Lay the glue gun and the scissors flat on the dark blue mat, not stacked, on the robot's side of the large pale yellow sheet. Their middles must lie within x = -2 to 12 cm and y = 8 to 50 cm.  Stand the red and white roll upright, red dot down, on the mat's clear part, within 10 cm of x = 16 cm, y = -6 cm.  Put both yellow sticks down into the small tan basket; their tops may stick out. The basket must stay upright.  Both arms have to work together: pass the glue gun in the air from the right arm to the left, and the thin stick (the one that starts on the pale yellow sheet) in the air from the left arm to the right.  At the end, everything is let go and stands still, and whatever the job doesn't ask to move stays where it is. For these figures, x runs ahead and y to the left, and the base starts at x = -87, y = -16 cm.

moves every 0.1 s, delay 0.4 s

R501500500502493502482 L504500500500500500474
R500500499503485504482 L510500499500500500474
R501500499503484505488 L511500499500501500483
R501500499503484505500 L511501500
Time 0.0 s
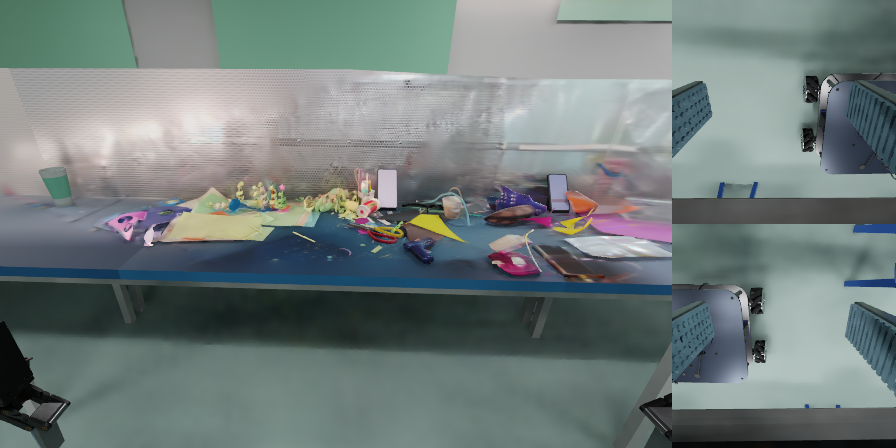C524 R606607308498600499600502501085 L394619318501600499600499500085 E500524

R501500499504484505505 L511501500500501500505
R501500499504484505500 L511500499
R501500499503484504500 L512500499
R500500499503484504500 L512501499
R501493499503484505500 L518493499503498500500
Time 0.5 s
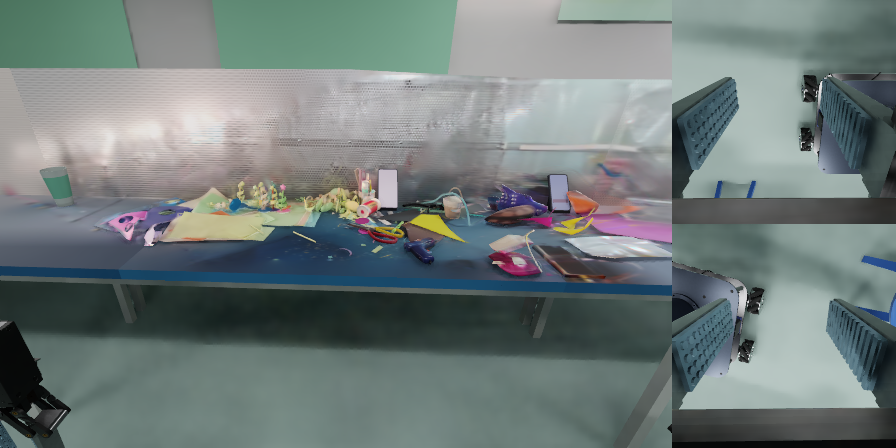C524 R607607308491600503596508529065 L397619317501600498600499501057 E500524

R503485499503484505500 L525485498505496500500
R503482499504484505500 L528483498506497501500
R502482500504484505500 L528483498506497501500
R503483500503484505500 L527482498505497501500
R503483499503484505500 L527482498505497501500
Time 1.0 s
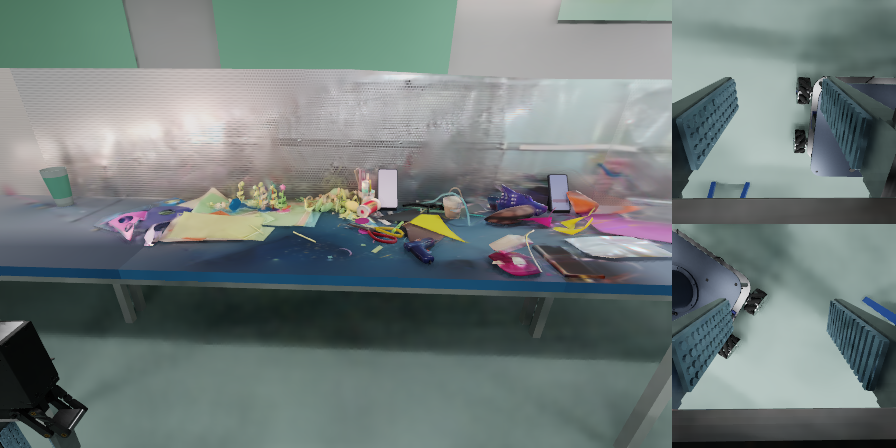C524 R608605308482598506581511558065 L404617317500600501600500504057 E500524

R503482499504484505500 L528483497506497501500
R503482499504483504500 L528483497506497501500
R502482499503483504500 L527483498506497502500
R502482499503484505500 L527483498506497502500
R503482499504484505500 L528483497505497501500
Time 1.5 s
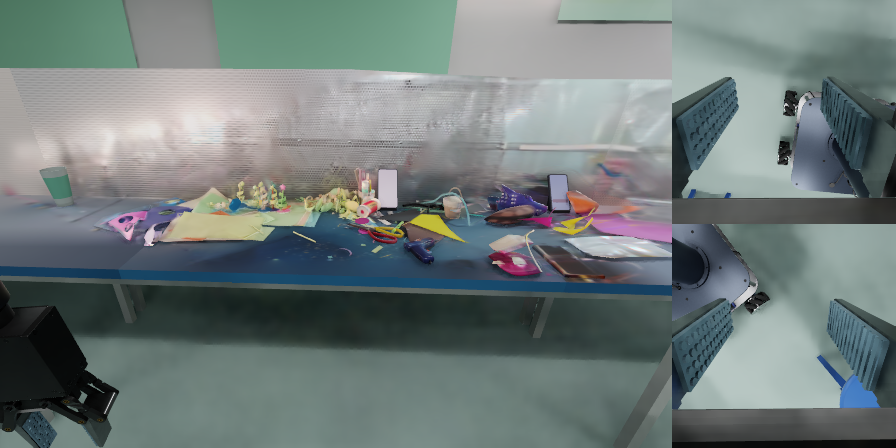C524 R610596308472596506558512581065 L418607316498599512599501513057 E500524

R503483500504484505500 L528483497505497501500
R503483499503483505500 L528483497506497501500
R503482499503483504500 L528483497506497502500
R503482499503484504500 L527483497505497502500
R503482499504484505500 L528483497505497501500
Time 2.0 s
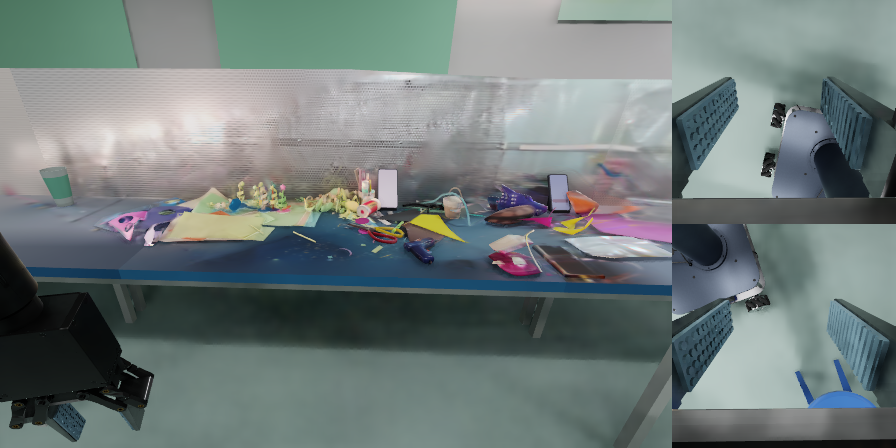C524 R613586308463593502528509595065 L432598314494597522598501522057 E500524

R503482499504483505500 L528484497506497501500
R503482499503483504500 L527484497506497502500
R501490500501491503500 L516492497503499501500
R499497500 L505499498
hold
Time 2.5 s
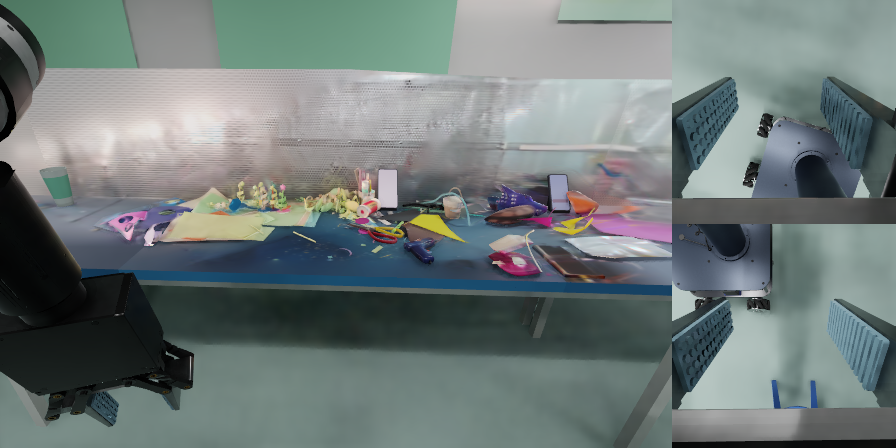C524 R615577308456590496496503600065 L447588313490594532595500530057 E500524

hold
L502501500
L502501500
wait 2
E417588
E417588
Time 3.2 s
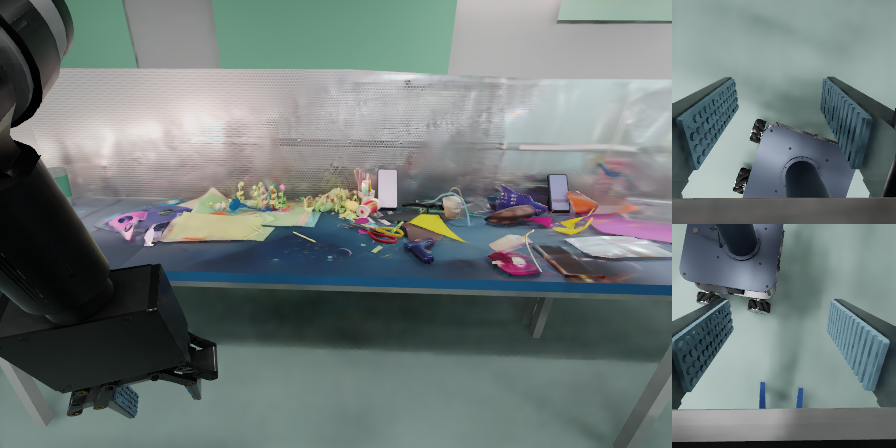C524 R615573308454589493485500599065 L452584313488592536595499532057 E498526

E464541
E495507
hold
hold
B505502501
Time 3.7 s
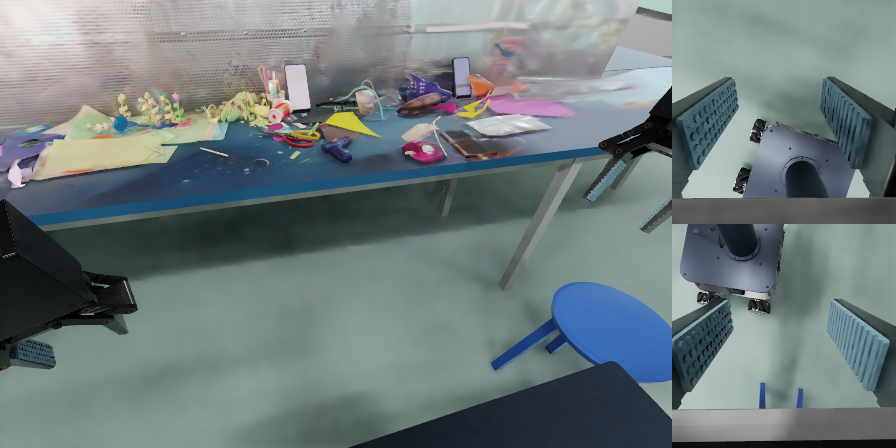C541 R591568336458588480458500591065 L434580296479592532582499557057 E484541

B510503501
B515504501
B518505501
B518505501
B518505502
B518505502
B518505502
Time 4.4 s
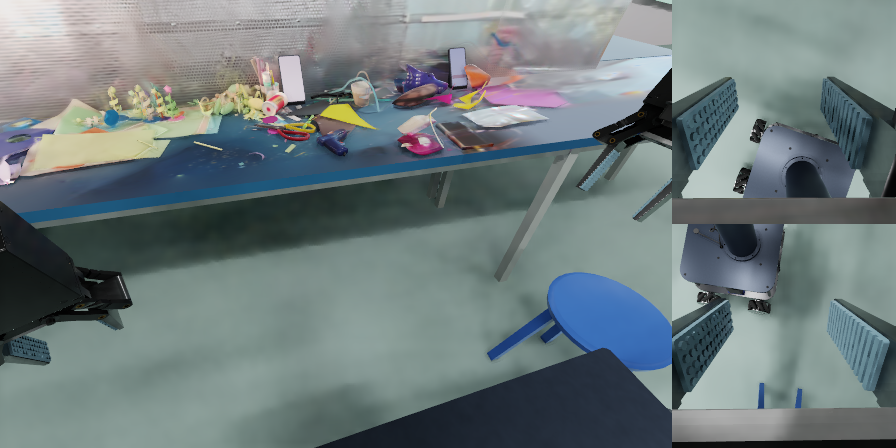C542 R593569333458588480458500591065 L435581293479592532582499557057 E484542

B518506501
B518506501
B518506502
B518505502
B518505502
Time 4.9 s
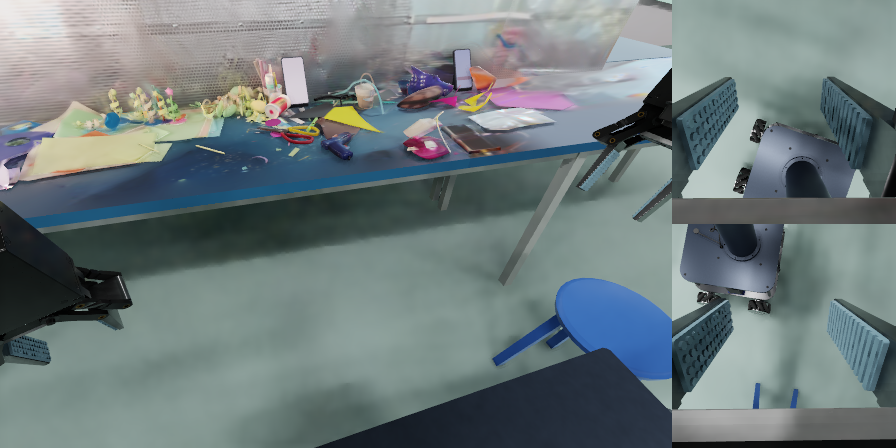C543 R587567333458588480457500590065 L429579292479592532582499557057 E484542

B517505502
B517505502
B517506502
B518506502
B518506501
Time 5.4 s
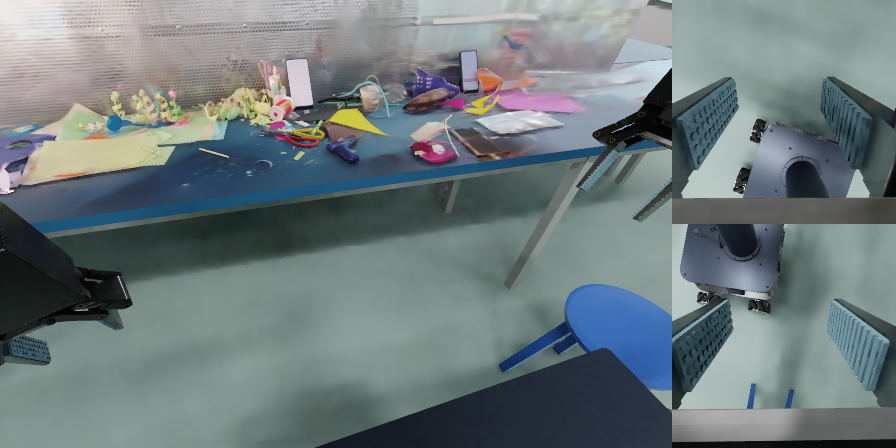C542 R589568334458588480457500590065 L431579293479592531582499557057 E484542

B518505501
B518505502
B518505502
B518505502
B518506502
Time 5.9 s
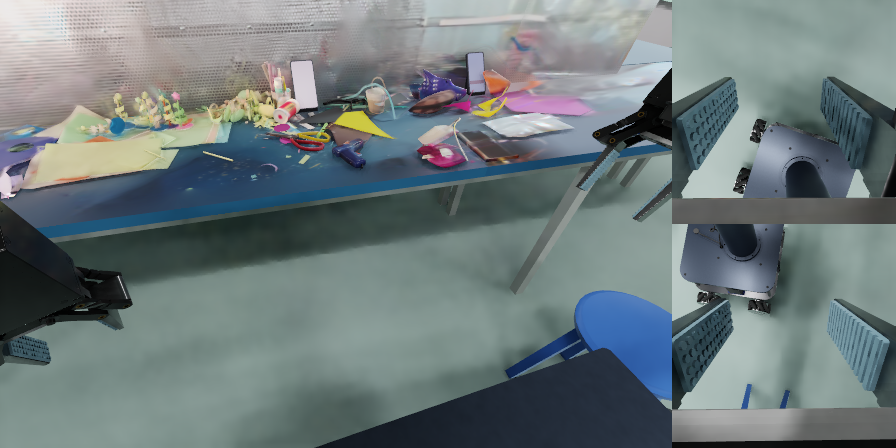C542 R589567332458588479457500590065 L432578290478592531582499558057 E484542

B518506502
B518506502
B518505502
B518505501
B518505501
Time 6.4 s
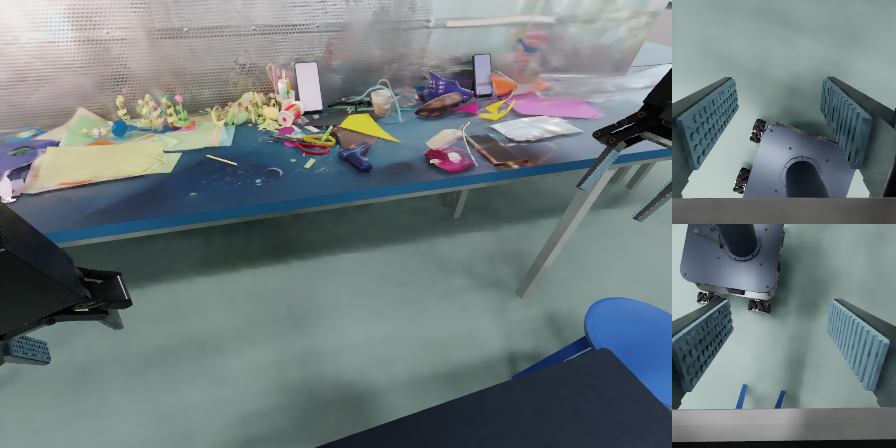C542 R589568336458588479457500590065 L432579293478592531582499558057 E484542

B518505502
B518505502
B518505502
B518506502
B518506502
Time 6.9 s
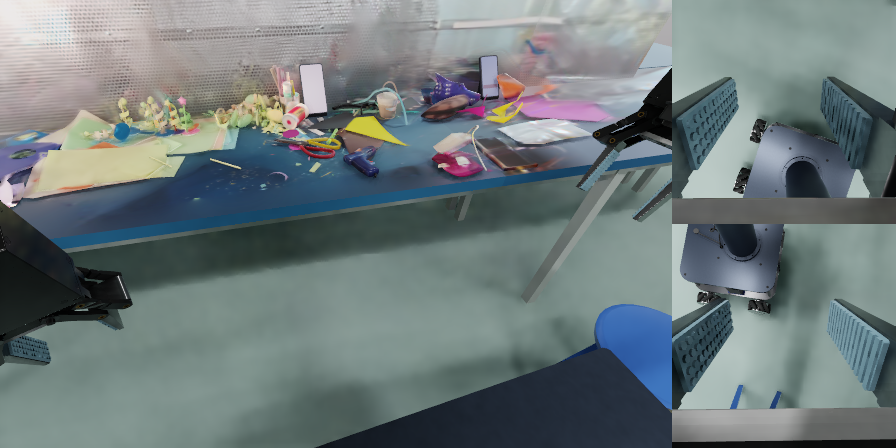C542 R591570336458588480457500590065 L433582294479592531582499557057 E484542

B518506502
B518505501
B517505501
B517505502
B517505502
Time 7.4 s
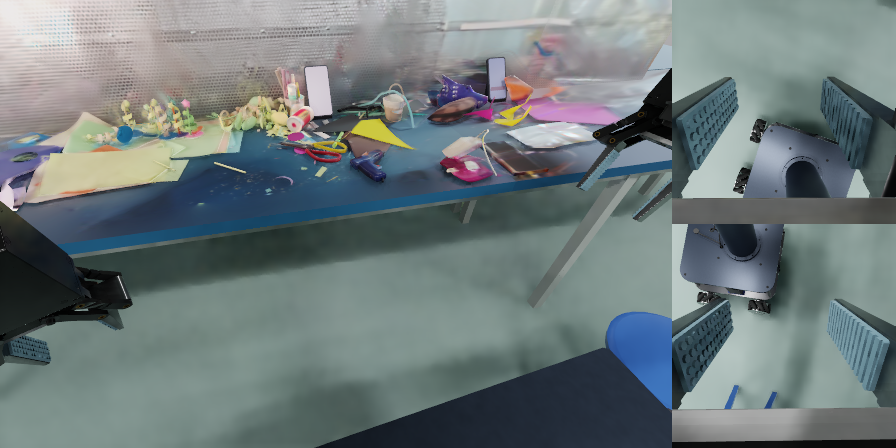C542 R591568335458588480457500590065 L434579294479592532582499557057 E484542

B518506502
B518506502
B518506502
B518505502
B518505502
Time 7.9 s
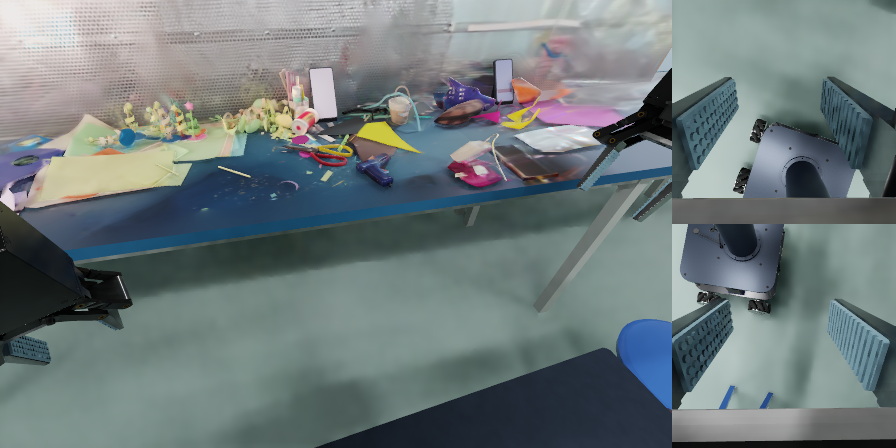C541 R586570334458588480458500591065 L428581293479592532582499557057 E484542

B518505501
B518505501
B518505502
B518505502
B518506502
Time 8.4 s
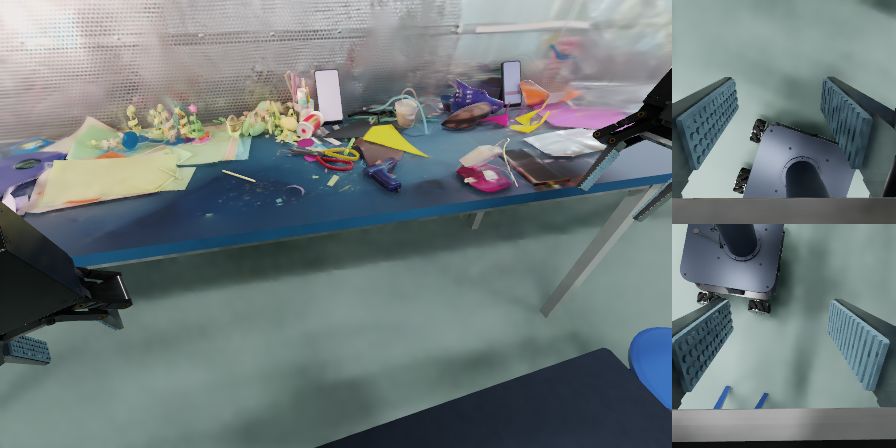C542 R592565338458588479456500590065 L435577295478592531581499558057 E484542

B518506502
B518506502
B518505502
B518505502
B518505501
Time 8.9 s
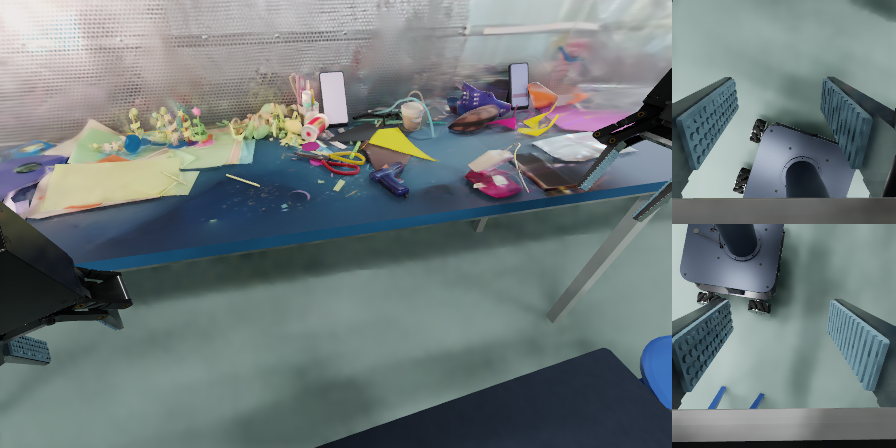C543 R591570333458588480458500591065 L433581293479592532582499557057 E484542

B518505501
B518506502
B518506502
B518506502
B518505502
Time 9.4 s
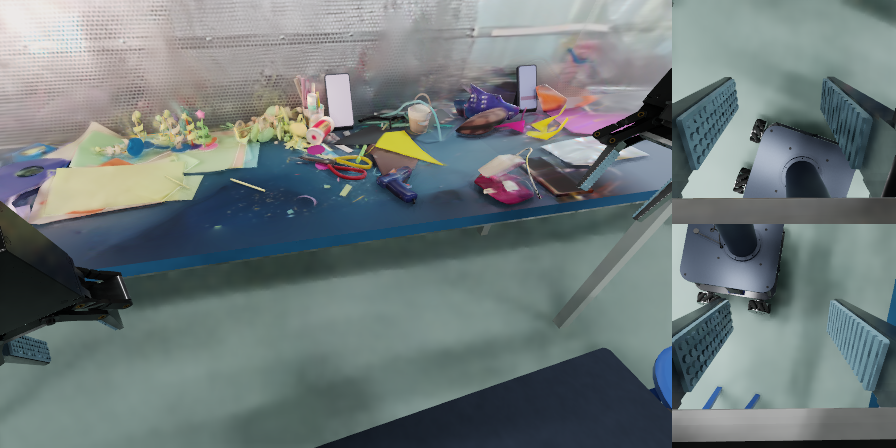C543 R589569335458588480458500591065 L431581296479592532583499556057 E484542

B517505502
B517505502
B517505501
B518505502
B518505502
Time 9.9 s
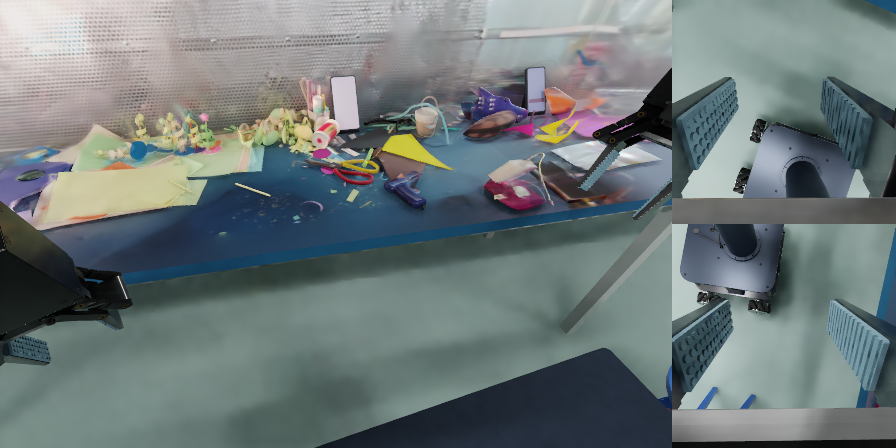C541 R591562338458588480458500591065 L434574298479592532582499557057 E484542

B518506502
B518506502
B518506502
B518505501
B518505501
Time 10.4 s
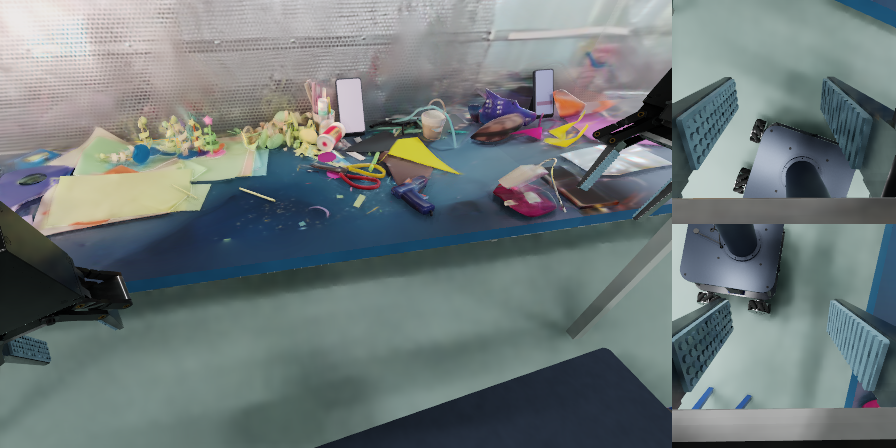C541 R588569341458588479456500590065 L431580299478592531581499558057 E484542

B518505502
B518505502
B518505502
B518505502
B518506502
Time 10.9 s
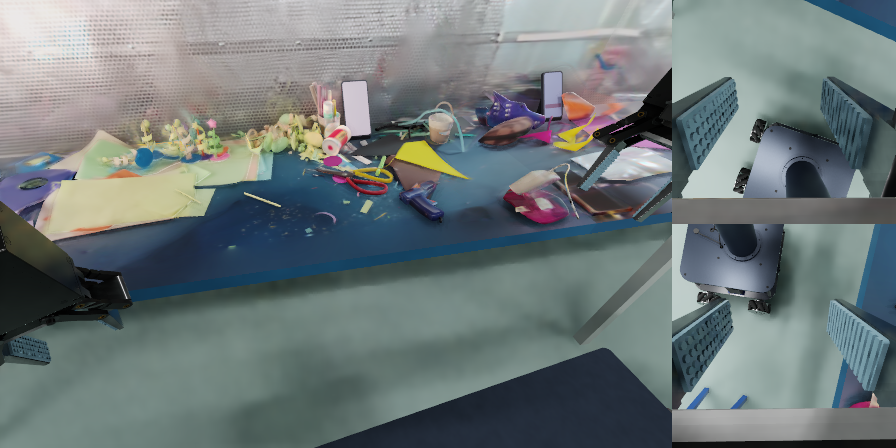C542 R591567334458588479457500590065 L434579292478592531582499558057 E484542

B518506501
B518506501
B518505502
B518505502
B518505502
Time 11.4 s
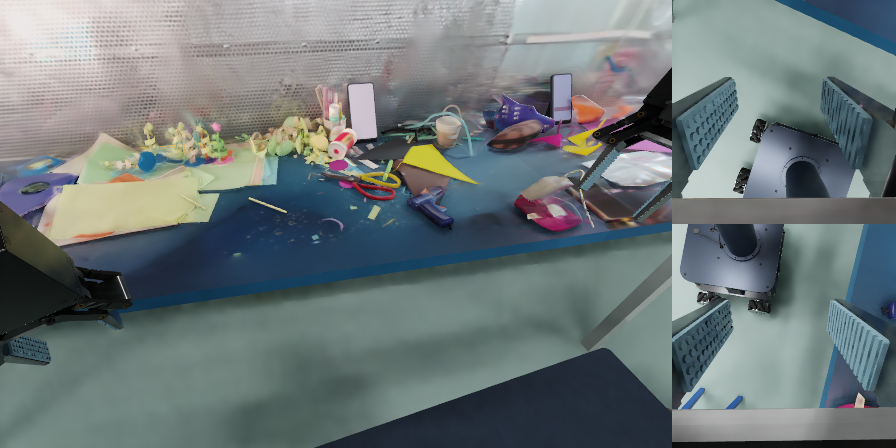C542 R591567336458588480457500590065 L434579294479592531582499558057 E484542

B518505502
B518505502
B518506502
B518506501
B518506502
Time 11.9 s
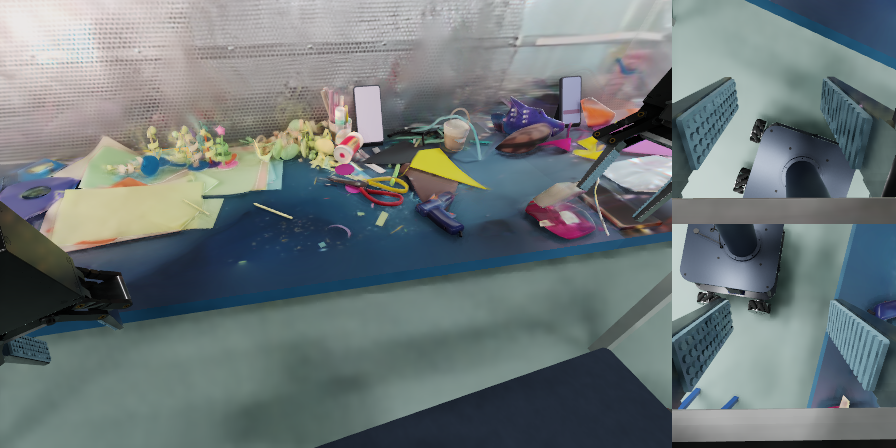C541 R594566334458588480459500591065 L436577296479592532583499556057 E484542

B518505502
B518505502
B518505502
B517505501
B517505501
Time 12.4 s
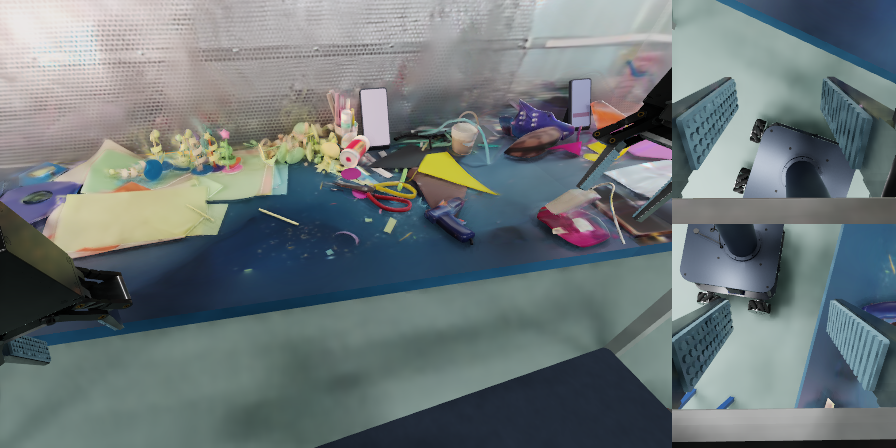C542 R590567336458588479457500590065 L433579293478592531582499558057 E484542

B517505502
B518506502
B518506502
B518506502
B518505502
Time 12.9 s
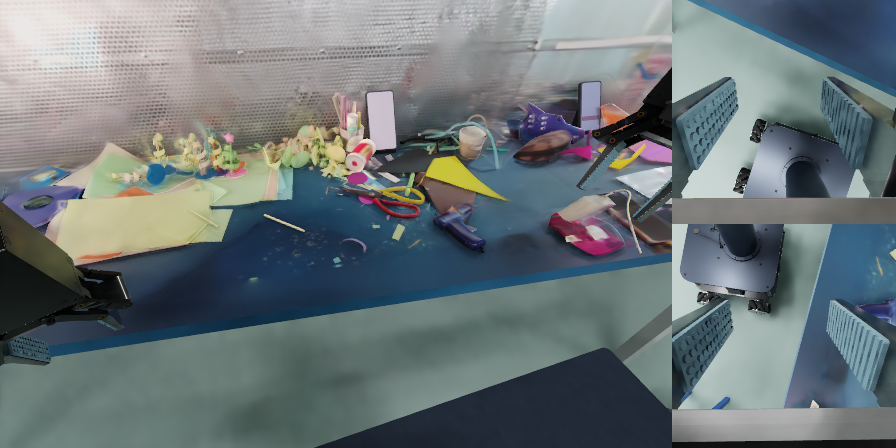C542 R593569338458588480457500590065 L436580296479592531582499557057 E484542

B518505502
B518505502
B518505501
B518505501
B518505502
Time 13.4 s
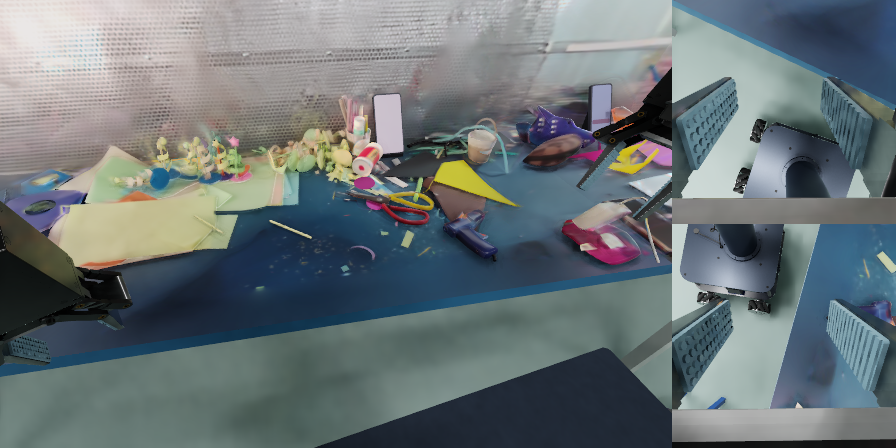C542 R590567336458588480458500591065 L432579295479592532582499557057 E484542

B518506502
B518506502
B518506502
B518505502
B518505502
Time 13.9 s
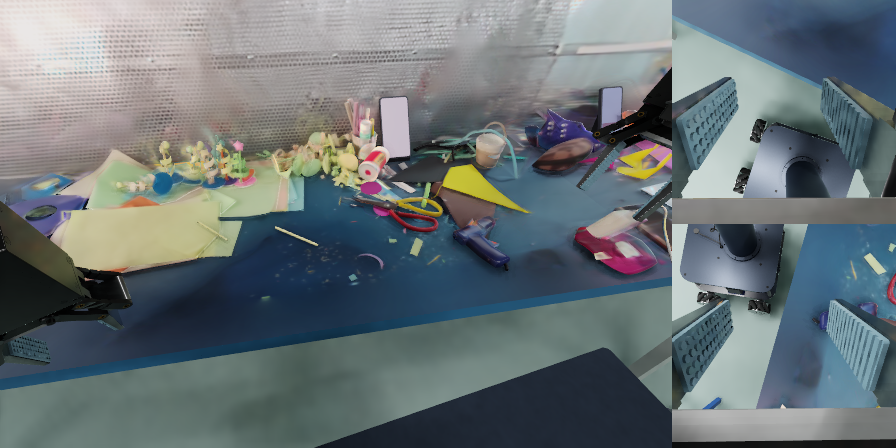C542 R594572336458588480458500591065 L436583295479592532582499557057 E484542

B518505502
B518505501
B518505501
B518505502
B518506502
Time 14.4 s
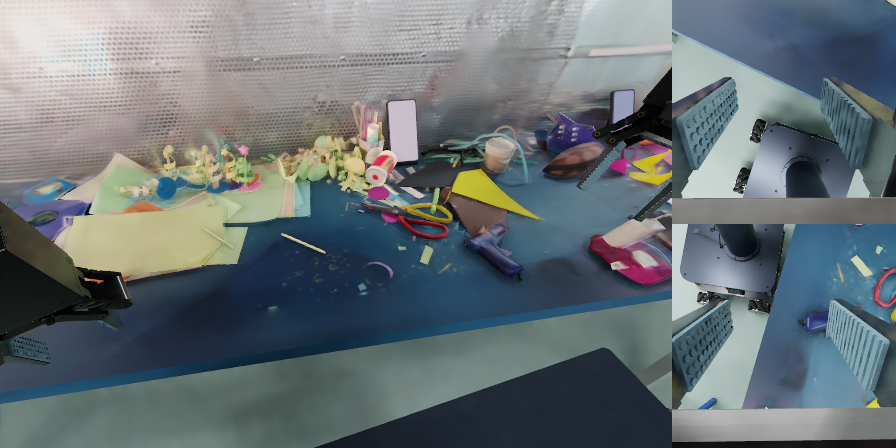C542 R590568337458588479456500590065 L433579293478592531581499559057 E484542

B518506502
B518506502
B518505502
B518505501
B518505501
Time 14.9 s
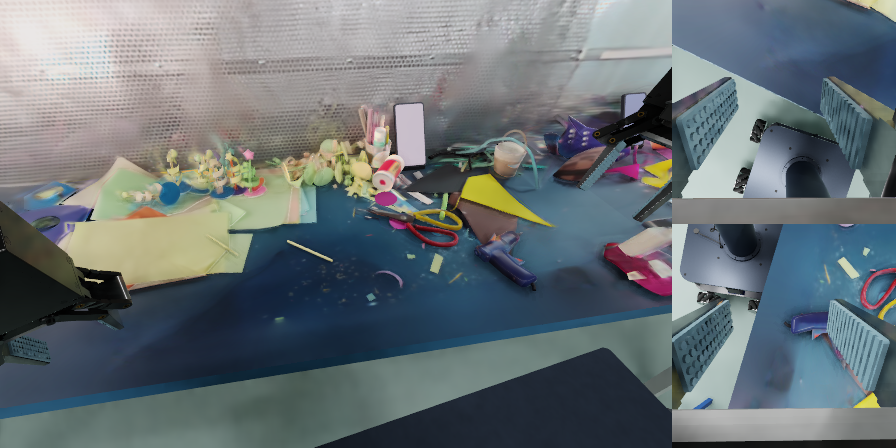C542 R590567335458588480458500591065 L432578294479592532582499557057 E484542

B518505502
B518505502
B517505502
B517506502
B518506502
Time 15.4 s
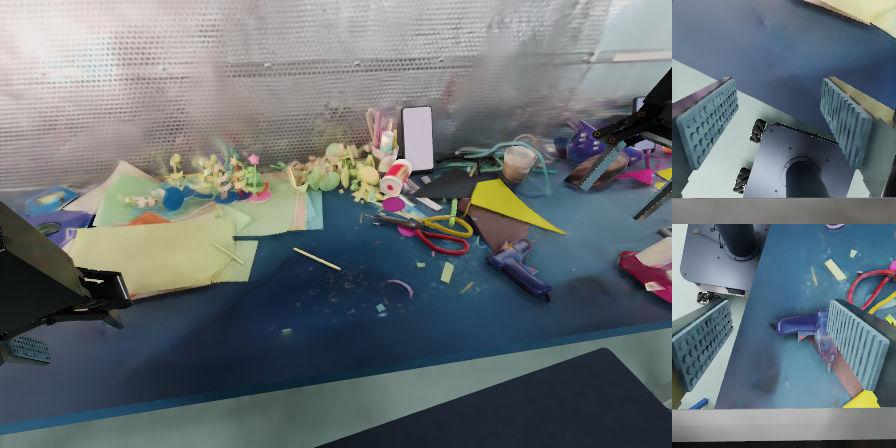C542 R590570337458588480457500590065 L433581295479592531582499557057 E484542

B518506502
B518505502
B518505502
B518505501
B518505501
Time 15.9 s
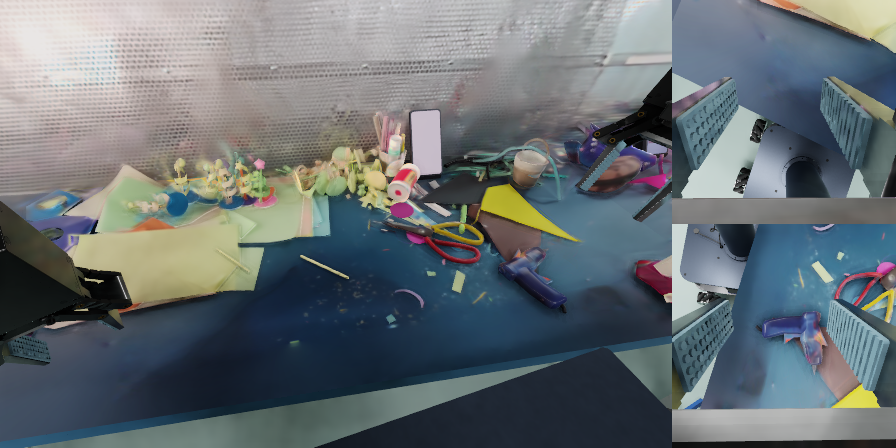C542 R590569334458588480457500590065 L433580293479592531582499557057 E484542

B518505502
B518505502
B518505502
B518506502
B513504501
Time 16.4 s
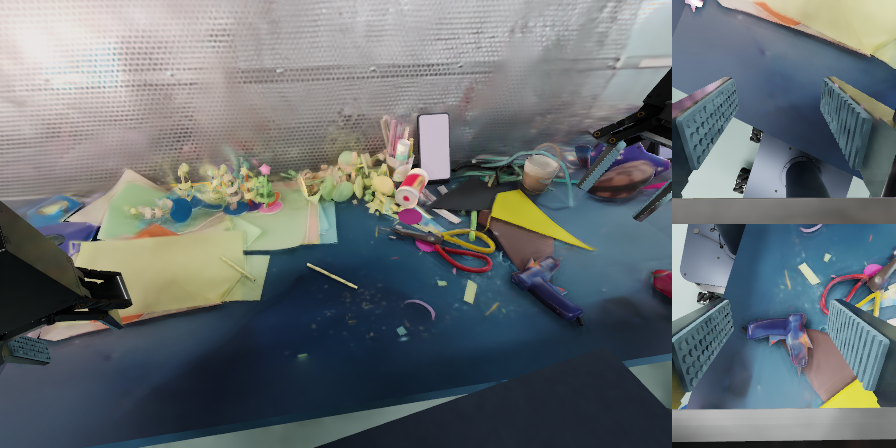C542 R589570332458588480457500590065 L432581291479592532582499557057 E484542

B508503501
hold
hold
hold
hold
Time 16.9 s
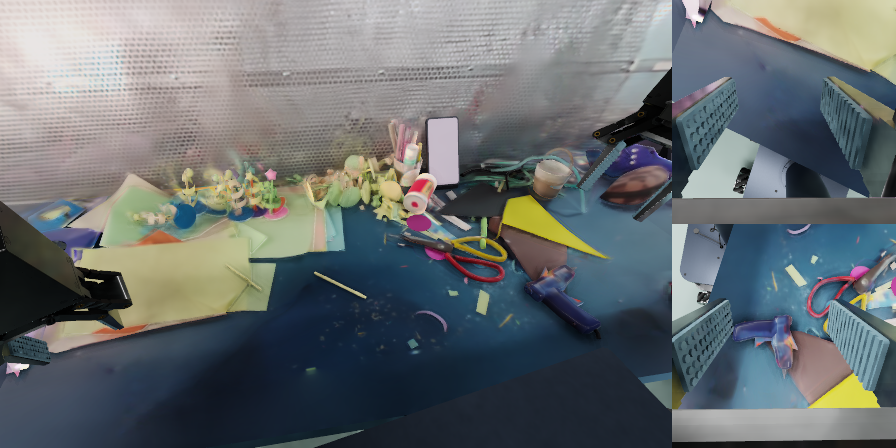C542 R589565338458588480458500591065 L431577297479592532582499557057 E484542

R501507502500499501500
R505525509497498505500
R511545515494499510500
R519560514494500511500
R526565509495501509500
R527558503495503506500
R519537499497503503500
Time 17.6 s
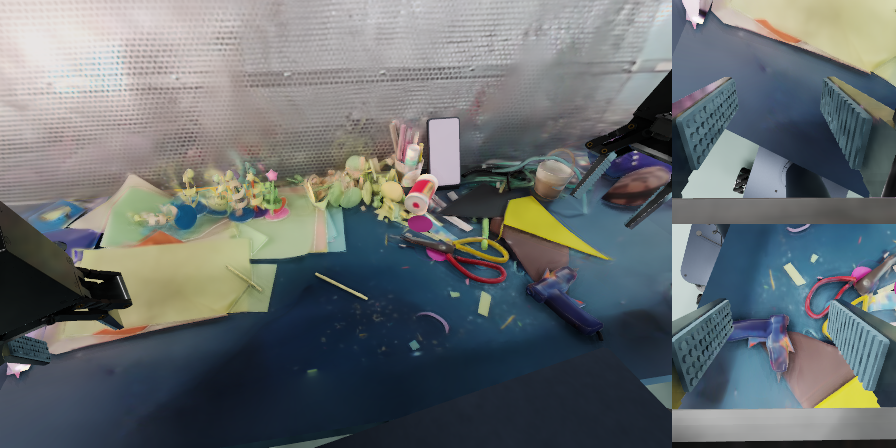C542 R591575337454585476454500589065 L432579293479592531582499557057 E484542

R508514498
R502503499
hold
hold
hold
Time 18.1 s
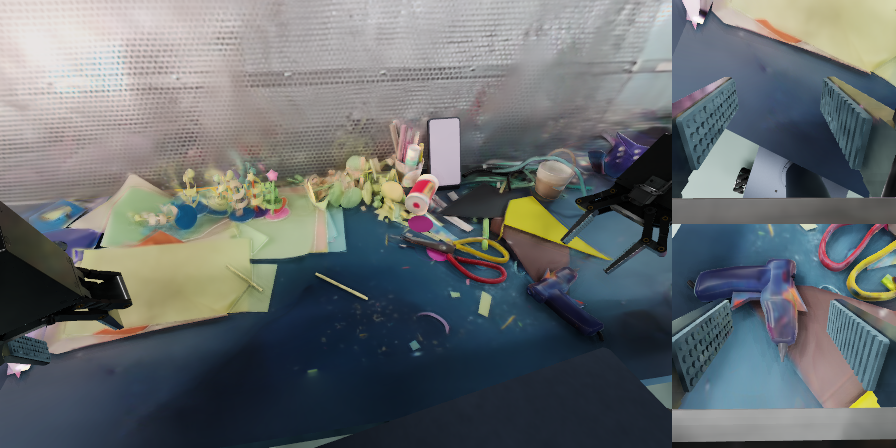C542 R602601340443577472456500590065 L432579293479592531582499557057 E484542

R497504500500497500500
R495509500500494500500
R495511499499493500500
R495511499499494500500
R496511499500497500500
R497510498
R498510498
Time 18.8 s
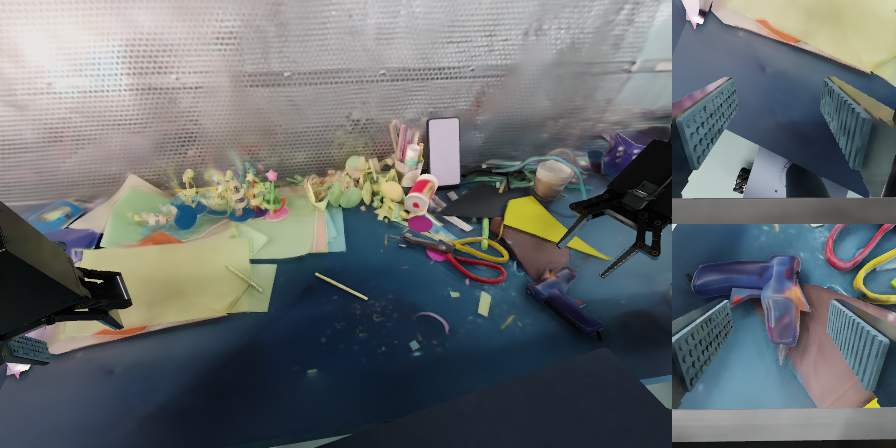C542 R601603340444577468451500587065 L432579293479592531582499557057 E484542

R498511499
R498511498
R498510498
R498506499500500500460
R499502500500500500460
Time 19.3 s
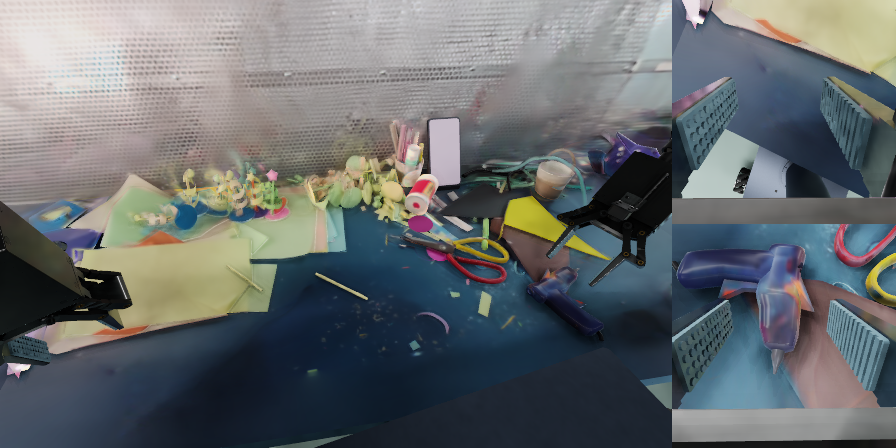C542 R599609339446577466447501585065 L432579293479592531582499557057 E484542

R500500500500500500460
R500500500500500500466
R500500500500500500469
R500500500500500500469
R500500500500500500469
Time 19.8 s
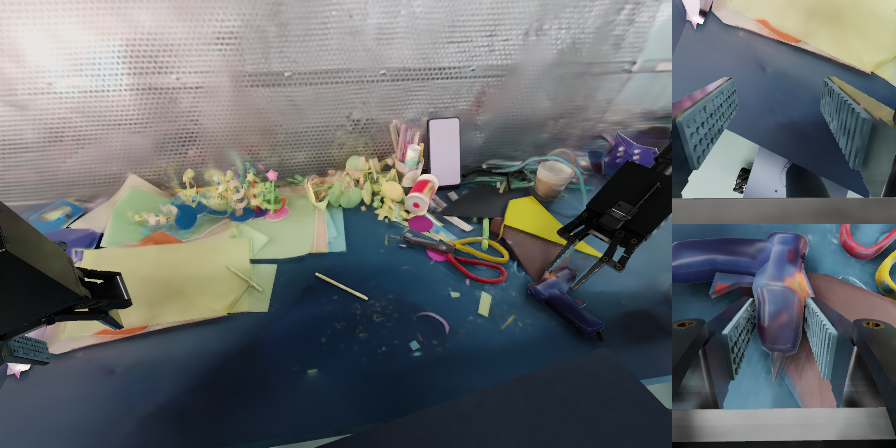C542 R598612339446577466447501585034 L432579293479592531582499557057 E484542

R495477499
R490455498
R493470500
R498493501
hold
hold
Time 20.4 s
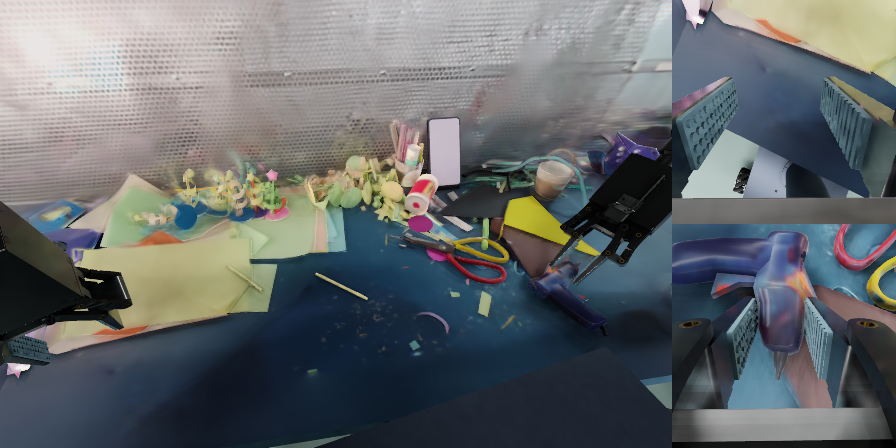C542 R597606338446577466448501585032 L432579293479592531582499557057 E484542

hold
R499499502
R493499506
R485499512500500499490
R477498518501500498490
R469497523502500498490
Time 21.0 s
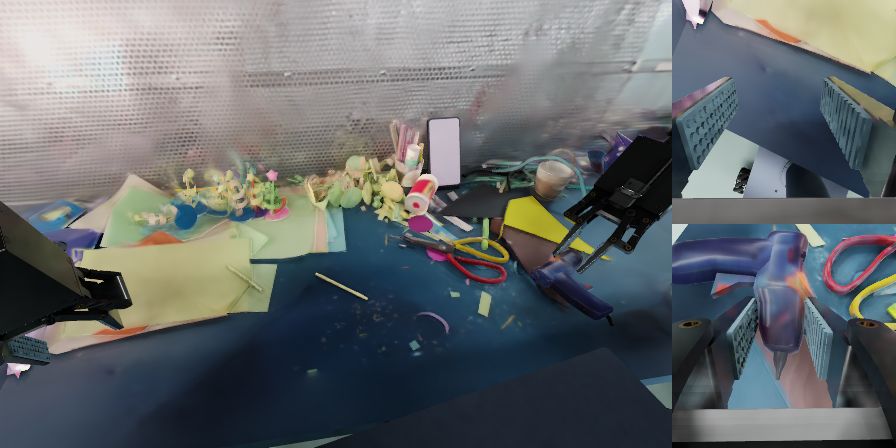C542 R596601338446577466447500585032 L432579293479592531582499557057 E484542

R461496526502500498490
R452495528502500498490
R444494528
R436494525502500498490
R428493521502500498490
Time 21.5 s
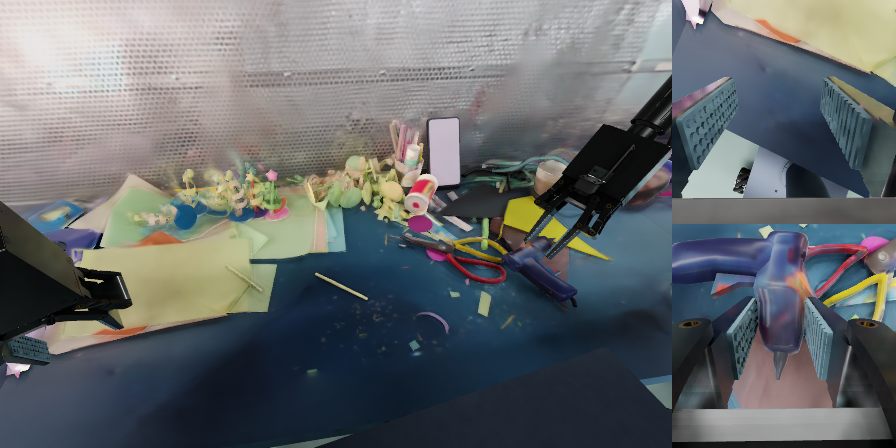C542 R584600347448579467448501585032 L432579293479593531582499557057 E484542

R421492517502499499490
R415492511502499500490
R409492503
R407492496501500500490
R406492487
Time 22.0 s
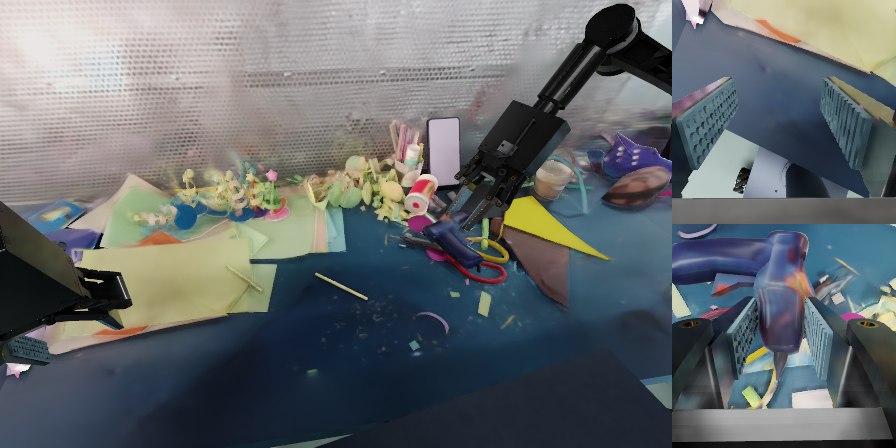C542 R551597361450582471449499586032 L432579293479593531582499557057 E484542

R407493478501500502490
R408494470
R412495463499499501490
R418496457498499502490
R425497454
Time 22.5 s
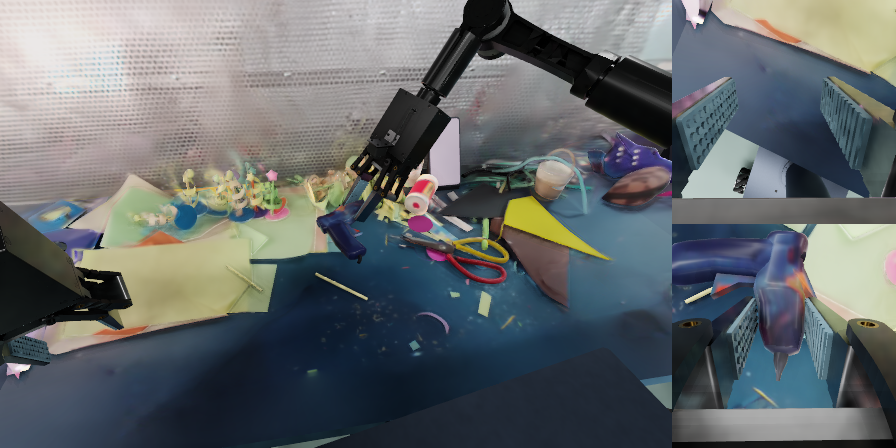C542 R502593360449582473450497587032 L432579293479593531582499557057 E484542

R432498453498499501490
R440499451498499502490
R449500453498499502490
R459500460
R469500467498499500490
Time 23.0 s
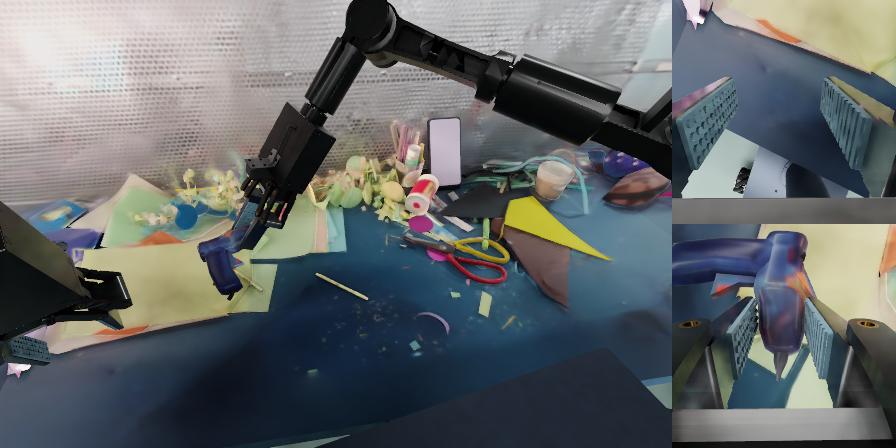C542 R458590339446580472451498587032 L432579293479593531582499557057 E483542

R478500474
R487500485
R496500494
R499500499
hold
